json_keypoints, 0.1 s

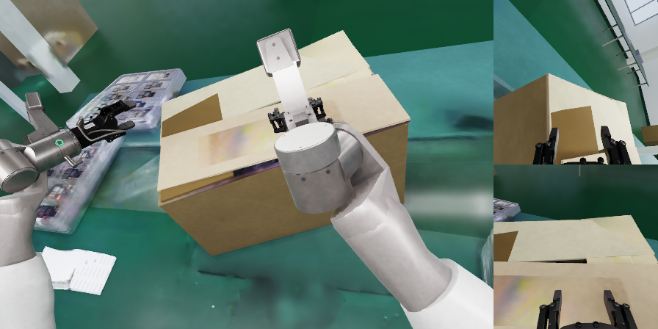R 578 -55 365, 84 33 -43, 35 -94 -2, 55. L 592 340 371, 88 -29 -37, 15 -57 81, 55. Camera 147 -209 759, 56 40 -73, 24 -92 -32
{"right": {"points": [477.4, -93.7, 416.3, 565.3, -19.7, 365.4, 591.6, -89.5, 363.9]}, "left": {"points": [486.5, 375.4, 415.2, 597.9, 319.0, 401.0, 586.5, 361.6, 340.3]}}

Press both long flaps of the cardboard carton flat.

{"right": {"points": [468.9, -97.4, 423.9, 554.4, -16.5, 373.2, 586.3, -100.8, 372.5]}, "left": {"points": [474.6, 381.6, 420.8, 587.8, 322.1, 412.7, 573.7, 373.2, 339.9]}}
